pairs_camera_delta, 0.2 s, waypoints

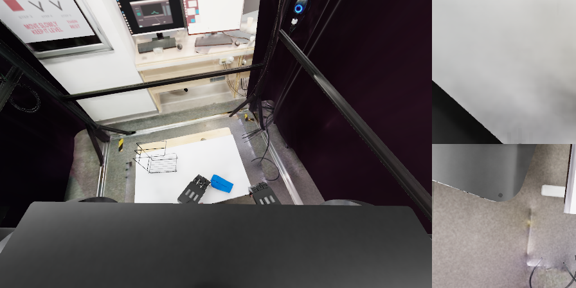R 231 365 875, -77 17 61, 52 -38 77, 80, tips -30 89 164, -5 173 196, -11 197 172, -9 216 144. L -100 359 966, 83 32 47, 23 56 -80, 108, tips -30 -94 162, 33 -207 205, 29 -233 180, 26 -251 149. Base. Camera 1047, -1 -51 -86

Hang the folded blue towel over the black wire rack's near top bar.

R: position x=+2 y=-1 z=+0 grip=-1 thumb thumb_x=-2 thumb_y=-1 thumb_z=+1 index index_x=+0 index_y=+0 index_z=+0 middle middle_x=-1 middle_y=+0 middle_z=+0 ring ring_x=+0 ring_y=+0 ring_z=+0 | L: position x=+1 y=-2 z=+0 rotation rx=-0.1 ry=+0.0 rz=-0.1 grip=-1 thumb thumb_x=+0 thumb_y=+0 thumb_z=+0 index index_x=+0 index_y=+0 index_z=+0 middle middle_x=+0 middle_y=+0 middle_z=+0 ring ring_x=+1 ring_y=+0 ring_z=+0 | base forward=+0 left=+0 turn_left=+0.0
